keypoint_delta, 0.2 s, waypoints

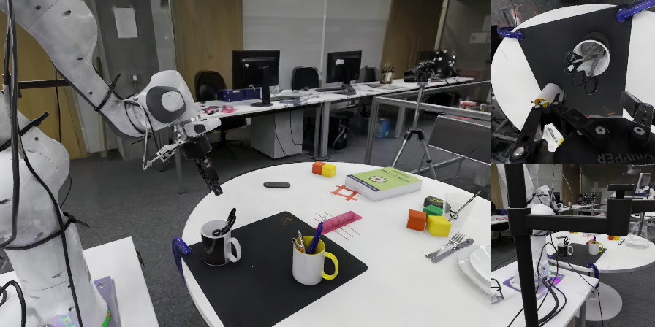R -91 376 727, 35 93 -14, -32 26 91, 86. Camera 583, -1 37 93, 100 2 0

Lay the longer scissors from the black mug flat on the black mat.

R506516501505496499509498500
